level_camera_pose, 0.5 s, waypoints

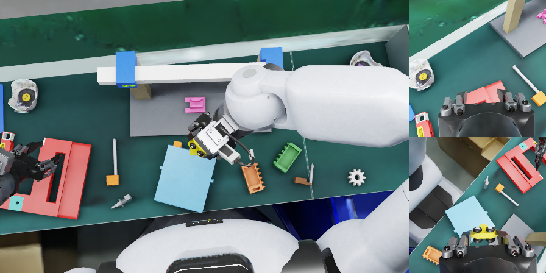R -15 1004 146, -34 93 -13, -69 -16 71, 46. L -379 1157 164, 24 85 48, 88 2 -47, 56. Camera 1273, 0 99 17, 100 0 0
R496751286466593487431484571046 L405789291524585548588502453056

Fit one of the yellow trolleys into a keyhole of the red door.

R496751286466593487431484571000 L394808277508587549599500485057
